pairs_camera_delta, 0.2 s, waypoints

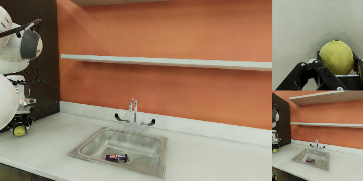R -708 254 811, -5 99 16, -89 3 -45, 52. Camera 551, 6 -99 -16

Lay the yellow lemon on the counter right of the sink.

position x=+18 y=-31 z=-10 rotation rx=-0.2 ry=+2.6 rz=+0.4 grip=-40
